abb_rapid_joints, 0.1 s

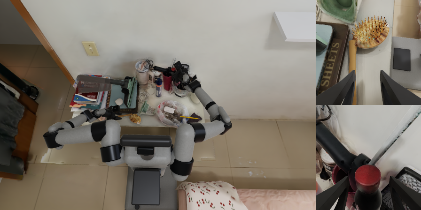R joints -39 49 -40 -98 47 18 -7, 623 -139 245, 77 49 -42, 59 -79 17, 54. L joints -20 85 -50 -109 25 -15 -43, 334 234 71, 13 -71 -70, -99 -17 -1, 33. Camera -176 -39 1235, 47 1 -88, 4 -100 1
T_ROB_R: MoveAbsJ [-39.4,48.8,-39.9,-97.6,46.6,18.4,-6.7], vmax, fine, tool0;
T_ROB_R: g_MoveTo 54.1;
T_ROB_L: MoveAbsJ [-20.2,84.6,-50.0,-108.9,24.7,-14.6,-42.9], vmax, fine, tool0;
T_ROB_L: g_MoveTo 33.0;

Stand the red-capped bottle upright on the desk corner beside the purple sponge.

T_ROB_R: MoveAbsJ [-39.8,48.1,-39.9,-97.1,46.4,18.9,-7.3], vmax, fine, tool0;
T_ROB_R: g_MoveTo 51.6;
T_ROB_L: g_MoveTo 34.1;
